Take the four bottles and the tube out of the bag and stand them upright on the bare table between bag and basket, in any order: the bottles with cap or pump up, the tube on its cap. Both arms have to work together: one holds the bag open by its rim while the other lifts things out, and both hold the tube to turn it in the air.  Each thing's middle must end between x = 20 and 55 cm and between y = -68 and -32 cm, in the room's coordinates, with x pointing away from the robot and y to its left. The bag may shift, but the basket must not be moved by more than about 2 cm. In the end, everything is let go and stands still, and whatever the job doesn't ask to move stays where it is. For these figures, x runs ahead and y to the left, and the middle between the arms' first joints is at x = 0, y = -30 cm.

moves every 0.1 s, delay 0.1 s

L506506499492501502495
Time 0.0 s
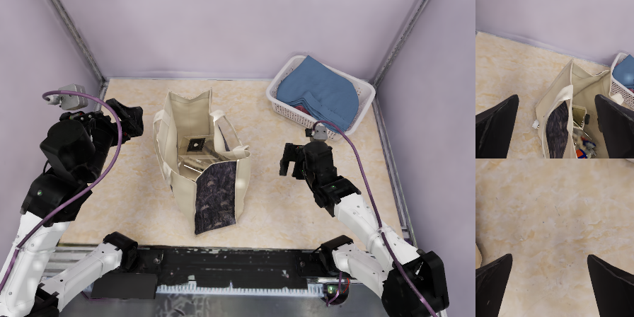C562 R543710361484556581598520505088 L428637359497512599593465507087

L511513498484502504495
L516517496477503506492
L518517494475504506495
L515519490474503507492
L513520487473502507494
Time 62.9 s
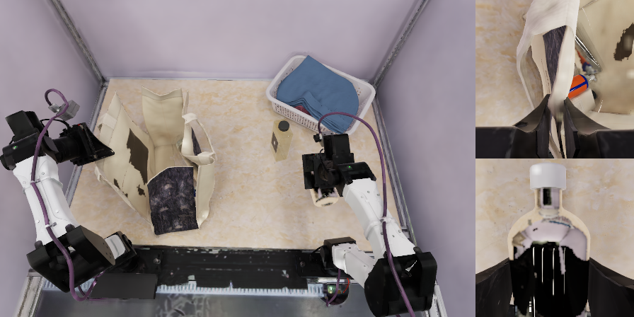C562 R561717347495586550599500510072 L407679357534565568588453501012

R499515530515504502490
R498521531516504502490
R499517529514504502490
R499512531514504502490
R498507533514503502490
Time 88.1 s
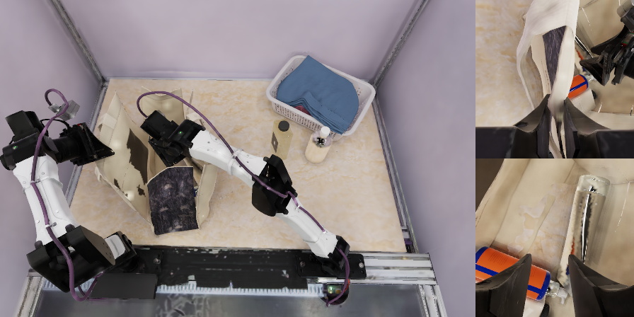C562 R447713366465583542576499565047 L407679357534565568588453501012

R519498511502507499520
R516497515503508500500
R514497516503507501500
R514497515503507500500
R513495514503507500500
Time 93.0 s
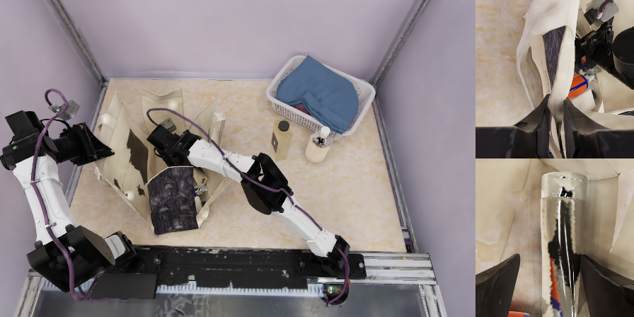C562 R452731375481581556584484552070 L407679357534565568588453501012

R498527497498500497500
R498525495497499498500
R499522494496499499500
R499520493495498499500
R499520493495498499500
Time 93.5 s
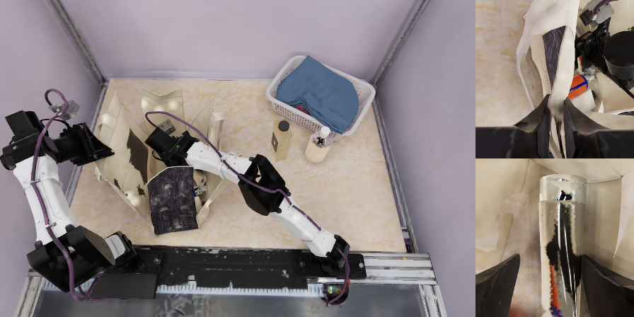C562 R451733376484579559584480550070 L407679357534565568588453501012

R499520493495498499500
R499520493495498499500
R499519493495498499500
R499519493495498499500
R499519493495498499500
R499519493495498499500
R499519493495498499500
R499519493495498499500
R499519493495498499500
R499519493495498499460
R499519493495498499460
R497519491494497500460
R495518490493497501460
R495518490493497501460
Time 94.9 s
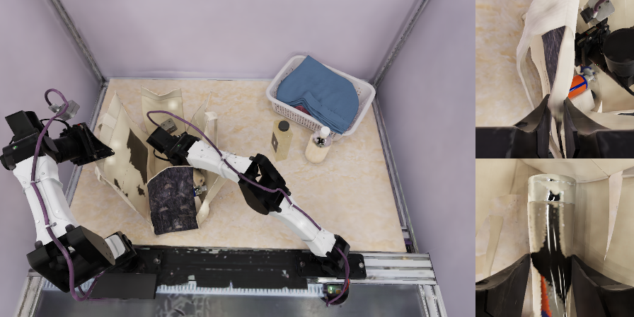C562 R453733377486579560585478548047 L407678357534565568588453501012

R495518490494497501460
R490503489491493504490
R485488488489489507490
R481473487488485510490
R476458483487481513490
R475435482492478516490
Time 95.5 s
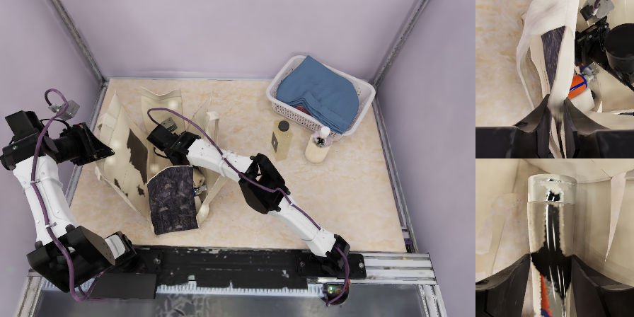C562 R452733377483582555584483551047 L407678357534565568588452501012

R477413485499477518490
R482415488503483515490
R486416492506488514490
R490419495507493513490
R492422498508495512490
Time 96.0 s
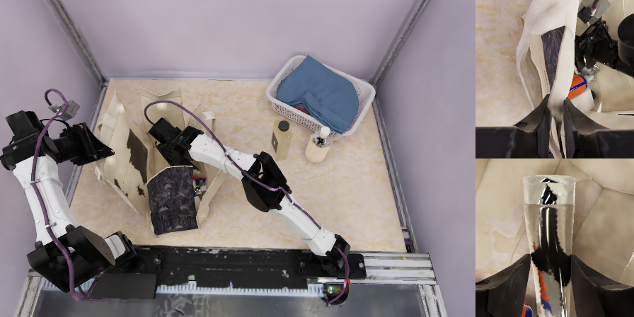C562 R448731374469585542575495566046 L407678357534565568588452501012

R493424498508496512490
R493424498508496512490
R494426499508497511490
R493408498511493515490
R494422499510495513490
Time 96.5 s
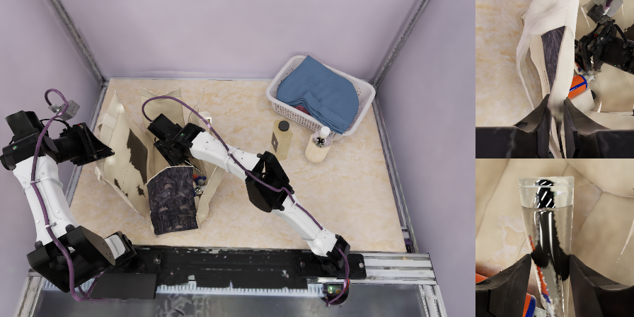C562 R446724373464584542573497568044 L407678357534565568588452501012

R493415499511492515460
R495415499513491517460
R496415498514490518460
R499410497516490521490
R495426502515494519490
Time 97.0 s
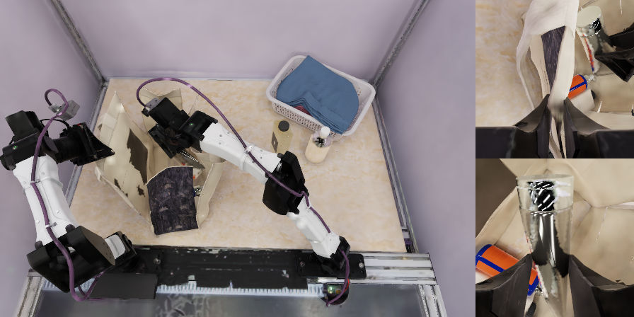C562 R447698370449574544565500576042 L407678357534565568588452501012

R495419504517495523490
R496415506519495525490
R499411504521495527490
R497424507518497523490
R502415507519497527490
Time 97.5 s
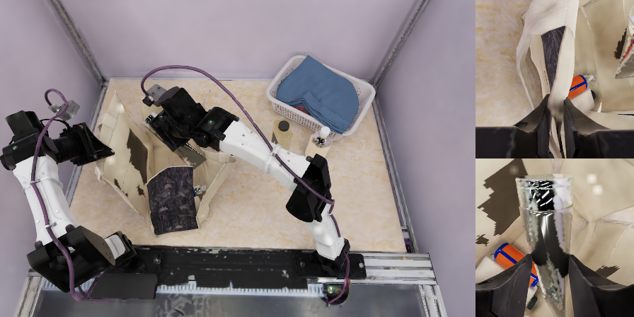C562 R449677366434559546558502581042 L407678357534565568588453501012

R508411507520495529490
R521425505518494527490
R529431504517493526490
R535435508516493526490
R525445512514495522490
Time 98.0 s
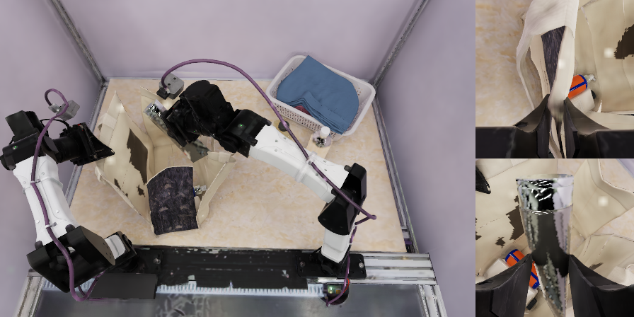C562 R459659362420539545550503586042 L407678357534565568588453501012

R524455510513494520490
R525465508512493518490
R533474505511492517490
R528474507511494515490
R529467506512493516490
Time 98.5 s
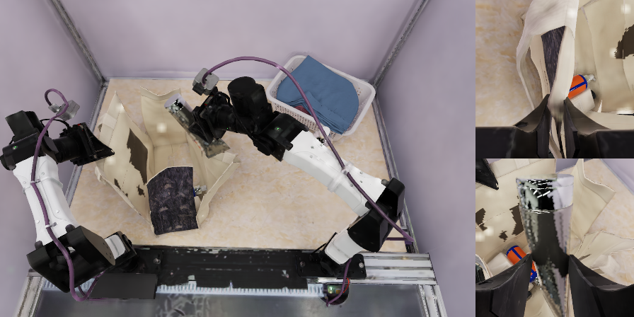C562 R472656362414531541545507589042 L407678357534565568588453501012

R528465504513491517490
R535470502513490516490
R529473504512493514490
R529473502513492513490
R529474500513490514490
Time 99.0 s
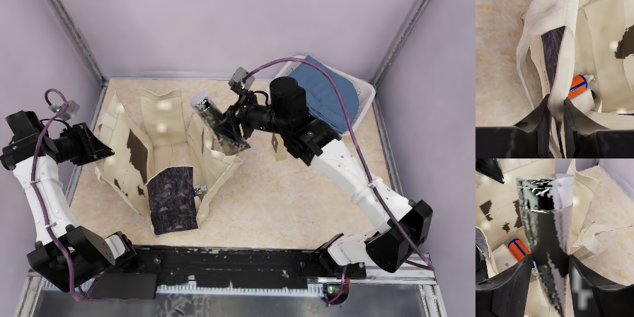C562 R486653361409521536539509592042 L407678357534565568588453501012

R535479499512489513490
R531481502511491511490
R525480499511491510490
R518481497511490510490
R518486497510490509490
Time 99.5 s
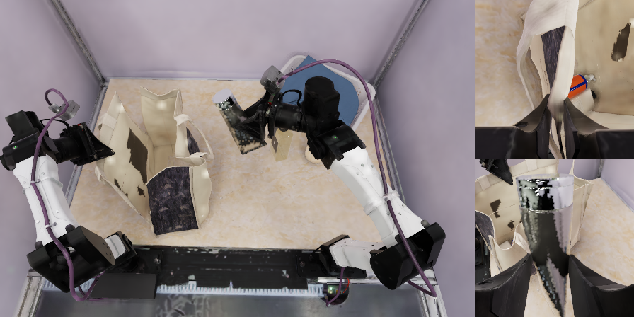C562 R499651360405512530531509595042 L407678357534565568588453501012

R518488501509493508490
R514488502509494507490
R511489501508495506490
R510490501507495505490
R510492502506496505490
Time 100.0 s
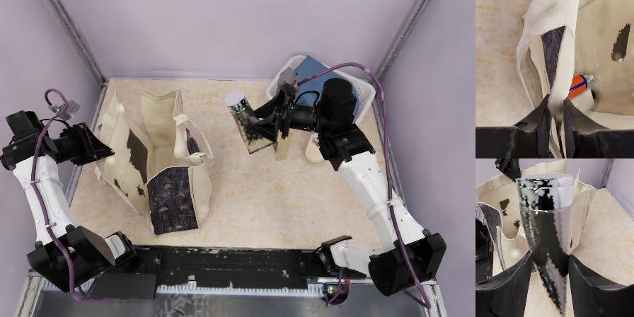C562 R505649359403506524524506597042 L407678357534565568588453501012

R510493504505497504490
R510495504505498504490
R508495505504498504490
R506496505504499503490
R503496506504499503490
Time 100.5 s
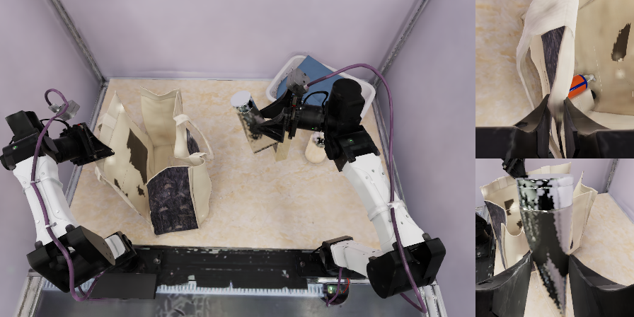C562 R508648358402503521521504598042 L407678357534565568588453501012

R502497506503500503490
R502497507503500503490
R502498508503501502490
R502498508503501502490
R501497507503501501490
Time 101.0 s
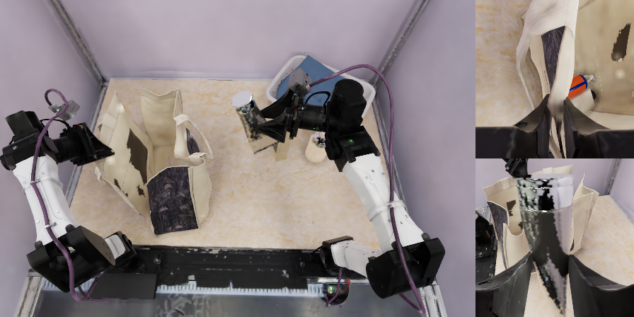C562 R508648358402502520520504598042 L407678357534565568588453501012

R500498505
R499500504
R499501504
R500502503
R500502502
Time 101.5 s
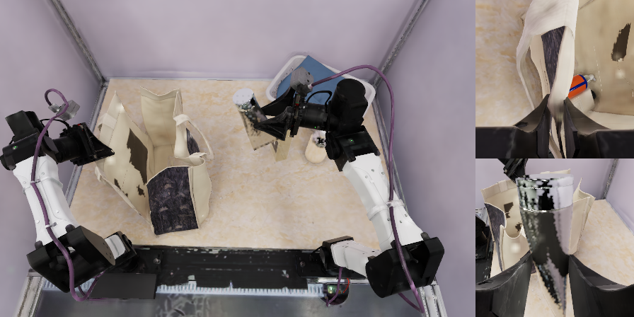C562 R508647359402500520520502598042 L407678357534565568588453501012

hold
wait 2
L500500500499500500528
L500500500499500500528
L500500500500500500526
hold
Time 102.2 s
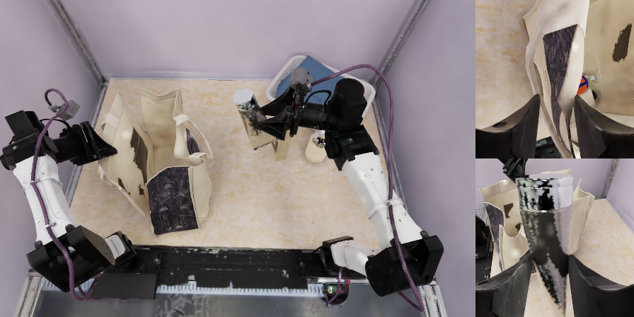C562 R508647359402500520520502598042 L406679357534565568588453501038

hold
hold
hold
L499476496
L498453493
L502437494502505500500
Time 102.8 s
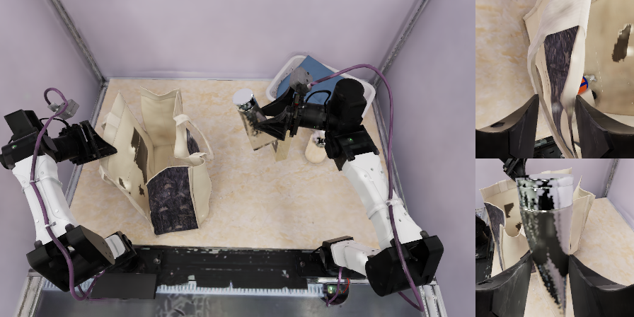C562 R508647359402501520520503598042 L406675358533565569589454501039

L510438492503510498500
L522460492503517496505
R500498500 L529475495503522495505
L534486498506525495507
L536486501509527496500
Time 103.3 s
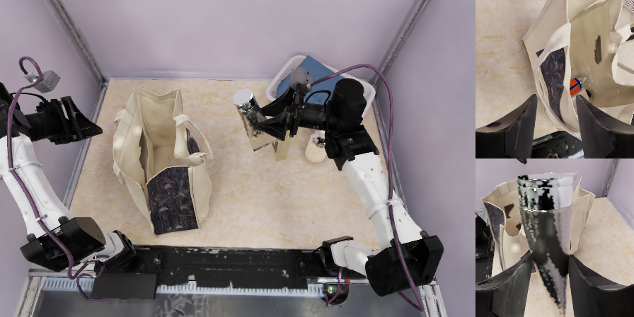C562 R508647359402501520520503598042 L406654359537560571591460486044

L537485503512527497506
L536482504514527497500
L536481504515526497506
L535481504516526496500
L536481503516525496505
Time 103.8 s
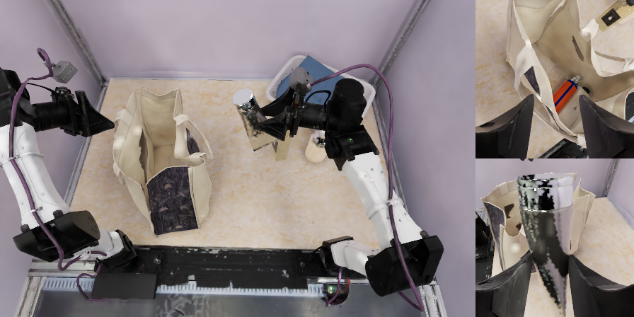C562 R508647359402501520520503598042 L417649362556551565583466455052

L536480502516525495500
L536479501517525495506
L535478500518525494500
L536478498518524493506
L538477497518524492500
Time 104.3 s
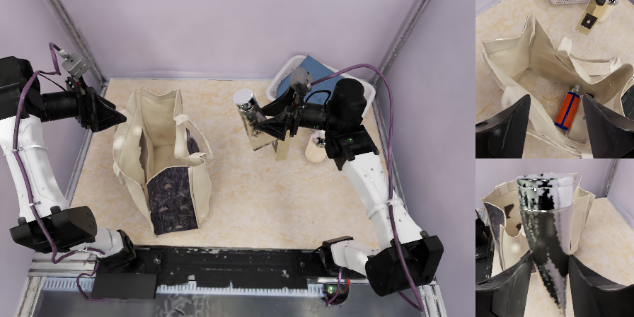C562 R508647359402501520520503598042 L427642363573538557567479429060

L541477496517524491506
L541476497518524491500
L543476498518525490507
L544477498517525490500
L548479498515526489508
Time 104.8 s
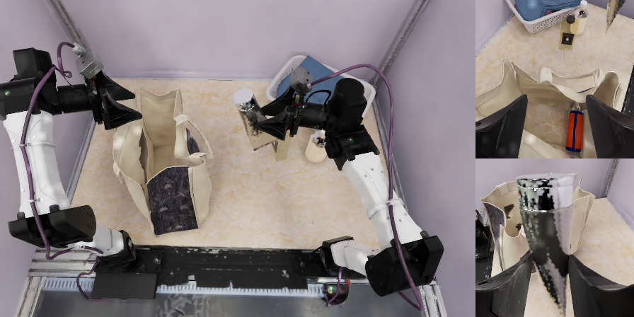C562 R508647359402501520520503598042 L440636362588524541544493411068

L551481498513525489505
L539485497509520490500
L539490497504518490505
L540494497499518491505
L544498497496519491500
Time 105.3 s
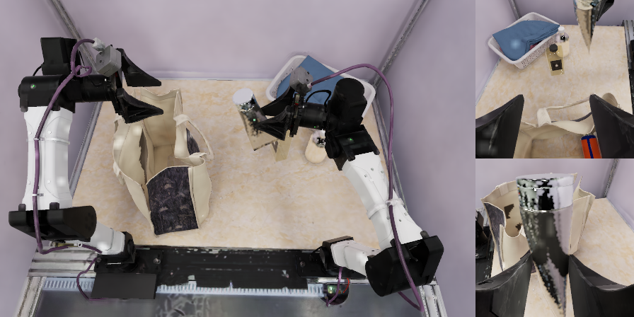C562 R508647359402501520520503598042 L455631362597512521521507402077

L547497495496520491505
L547501497494519492505
L547502498493519493500
L548500497494518494505
L548501498494517494500
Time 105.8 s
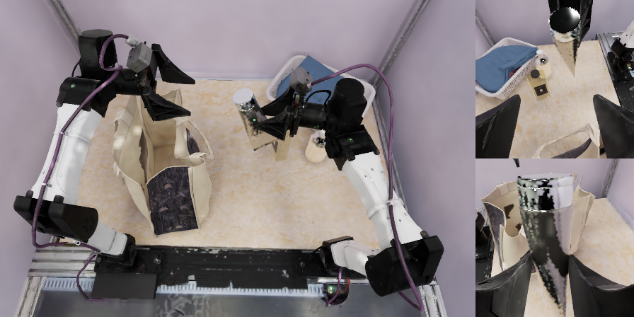C562 R508647359402501520520503598042 L473629361600504499499506400083

L546503497493515495500
L546503494494511497500
L544502493495507498500
L535503493496504499500
L530503496496500500500
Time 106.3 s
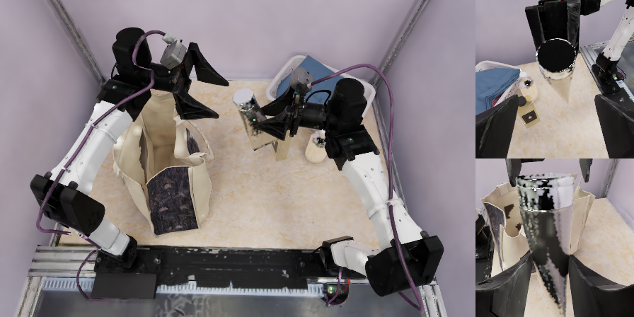C562 R508647359402501520520503598042 L490629359598498482482504402087

L526505499495498501500
L525507500495497502500
L521506501495497502500
L518504501496497501500
L514503501496497501500
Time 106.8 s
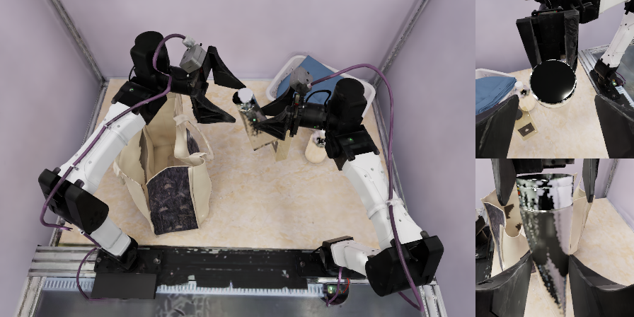C562 R508647359402501520520503598042 L498629356598498480480504402087

L514503500496498501500
L514504500496498501500
L514503501496498501500
L514503500496498501500
L512502500497498501500
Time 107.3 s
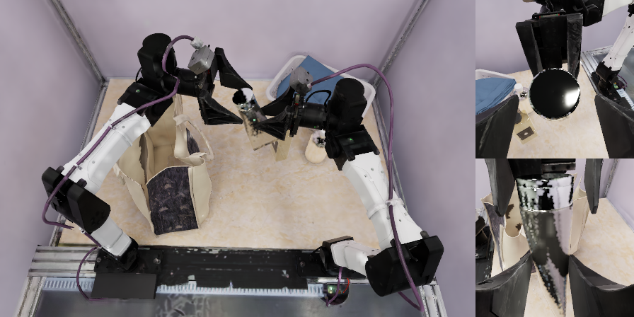C562 R508647359402501520520503598042 L502630356598498481481503402087

L509501500497499501500
L506501501497499501500
L504502502497499501500
L504504501497499502500
L504504501497499502500
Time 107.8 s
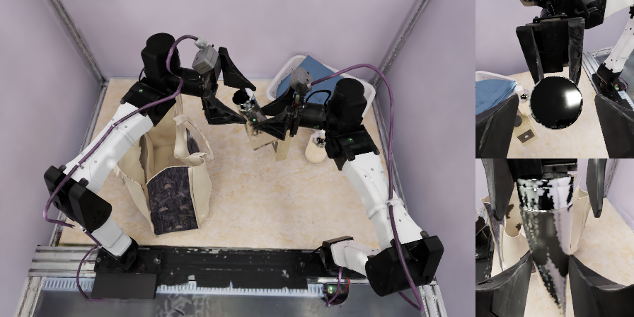C562 R508647359402501520520503598042 L504629356598498481481503402087

L504504500497499502500
L502504500497499501500
L501503500
hold
L500502500
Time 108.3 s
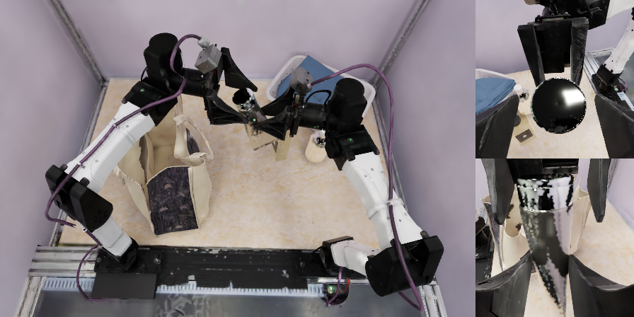C562 R508647359402501520520503598042 L505630356598498482482501402087

L500502499
L500502499
L499502499
hold
hold
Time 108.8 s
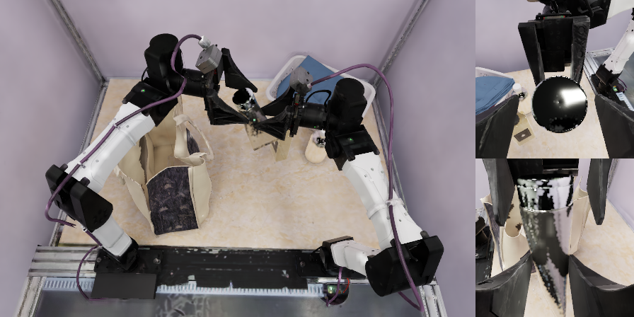C562 R508647359402501520520503598042 L505631356598499483483499402087

L499498499
L499497499
L499497499
L499498499
L499498499
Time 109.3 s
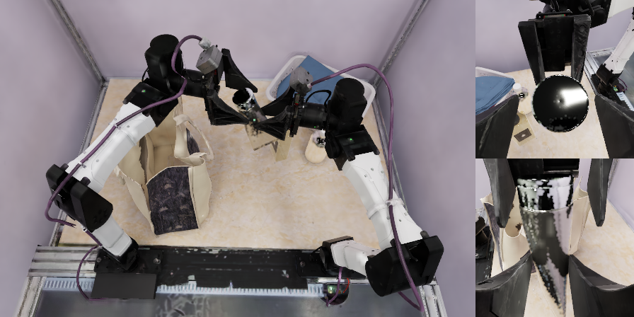C562 R508647359402501520520503598042 L505631357598498483483500402087

L499498497500500500488
L499498496500500500488
L499498496500500500460
L498498496500500500460
L499497496501500500460
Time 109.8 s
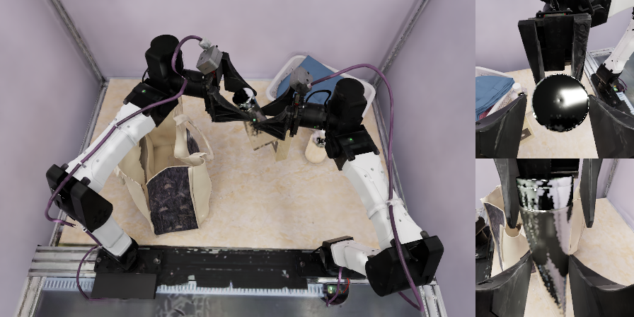C562 R508647359402501520520503598042 L505631356598498482482499402058

L499497497501500500460
L499497497501500500460
L499497497501500500460
R500500501508500499490 L498497496509500498490
R500500503516500497490 L498498495516500496490
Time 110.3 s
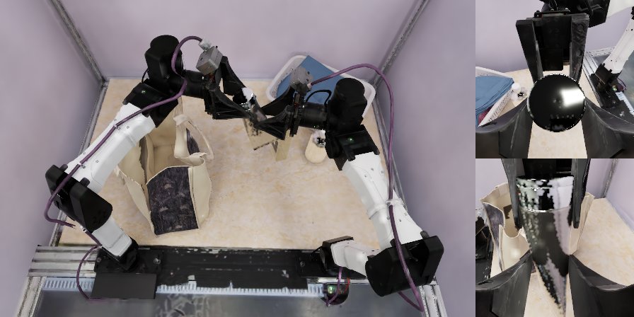C562 R508647359402500520520502598042 L505631356598499483483500402049

R501500505523500495490 L498499494524500495490
R501500506528500494490 L498500495528501494490
R502499507530501494490 L499500495530501494490
R502499507530502494490 L498501495531502493490
R502499506531502494490 L498502495531502493490
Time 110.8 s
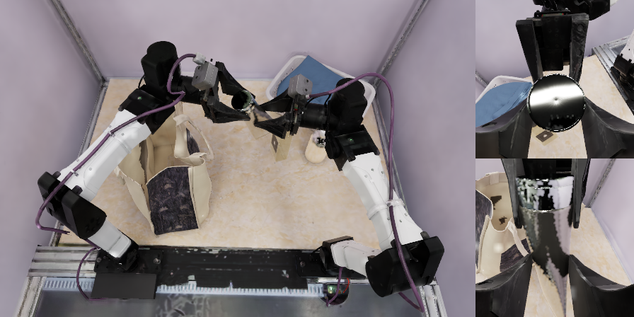C562 R508645361402500518518476596042 L505632353599498484485525404049

R502499507531502494490 L499503495531503493490
R503500507531502494490 L499504496531503494490
R503500507530503494490 L500506496531503494490
R503501507530503494490 L500507496531503494490
R502501506530503494490 L499508496531503494490
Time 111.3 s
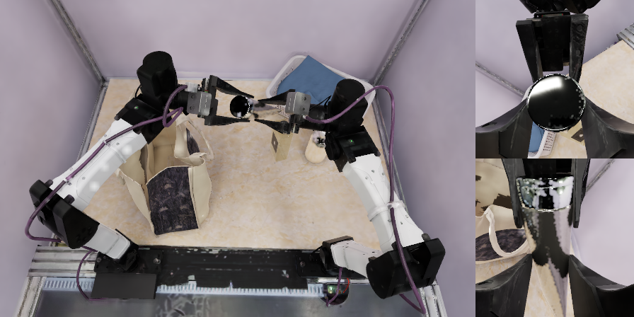C562 R508643362401500517514443581042 L504633350599497484489558419049

R503500506530503494490 L500508497531503495490
R503500506530503494490 L500509497531503495490
R503500506531503494490 L500509497531503495490
R502500506530503494490 L500511498530503494490
R502500506530503494490 L500511498530503494490
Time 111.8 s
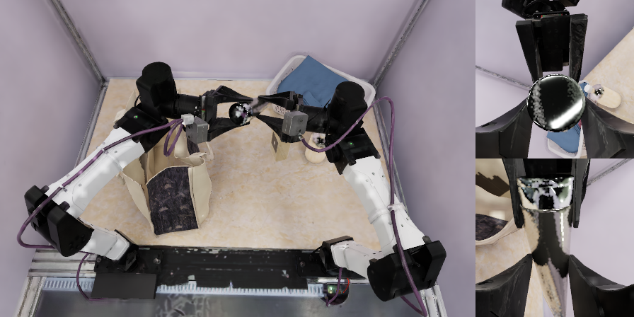C562 R508640363401500517510418557042 L503636348598497482493583445049

R503499505530503494490 L501510499531503494490
R503498505531504494490 L501510499531502495490
R503497504531504494490 L501510499531503495490
R503497503531504494490 L501510499531502495490
R503498504531503494490 L501511500531502494490
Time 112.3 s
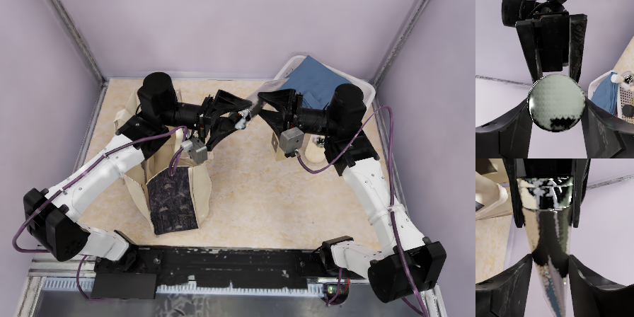C562 R508637363401500516503402522042 L503639348598497481499598480049

R502500503523503496490 L501510501523502496490
R502501503515503497490 L501508501515502498490
R503501503508504499490 L501506501508503499490
R503502503504504499490 L501506501504503500490
R502504503502503500490 L501506500503503500490
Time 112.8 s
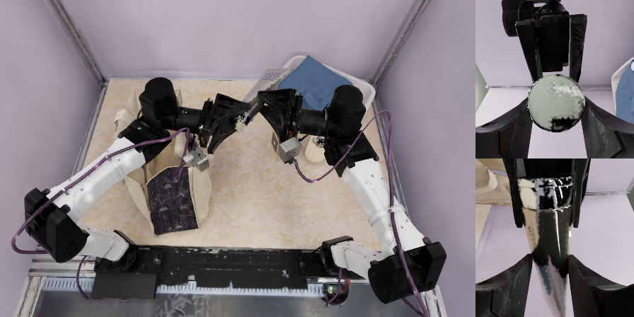C562 R508636363401501516500400504042 L503641348598497480502600498049

R502504503502503500490 L501506501502503500490
R502504503501503500490 L501506501
R502503504500503500490 L501505501
R502502504 L502504500
R501502504 L502503500
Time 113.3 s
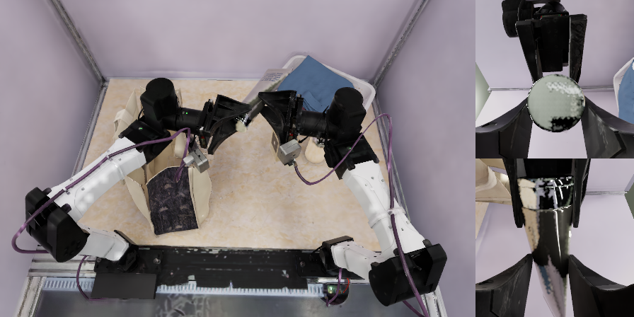C562 R509637363402500518500400502042 L503642348598498479502600500049

R501502504 L501503499
R501501503 L500502500
R500500502
R500500502
R500500502
R500500502
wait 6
R500500502500501500540
R500500502500501500540
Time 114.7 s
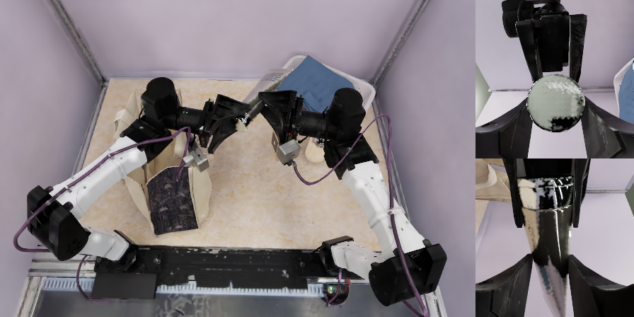C562 R509637363402500518500400502042 L503642348597498478503600500049

R501500502500501500540
R498506496497497499507 L500493503502498499490
R498505495498496499500 L500490502503497498490
R498505495498496499500 L500490502503498498490
R498505495498496499500 L500490502503498498490
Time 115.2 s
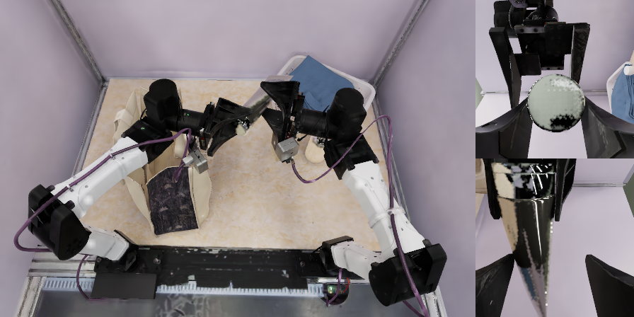C562 R510636365403499523501400500083 L503645347597499476500600497049

R498505495498496499500 L500490502503498498490
R513505493498497499500 L500490502503498498490
R527505490498497499500 L500490502503498498490
R527505490498498499500 L500490502503498498490
R528505485498496499500 L500490501503498498490
R524509482497495499500 L500490501503498498490
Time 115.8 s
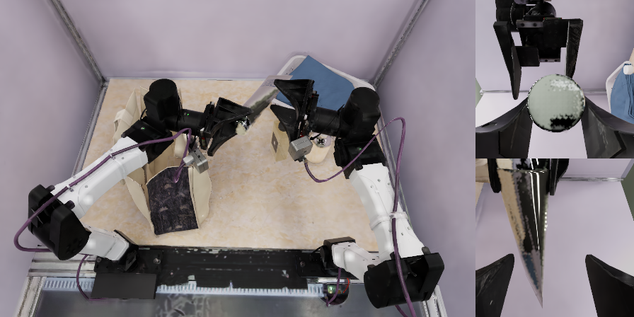C562 R518634365403498524501400498083 L503645348597499477500600496049

R525513485495495499500 L500492500503499498490
R517515489473496504500 L500494499
R504517490450495510500 L500495498
R497517493430495515500 L500495497
R497513495419496517500 L500496498
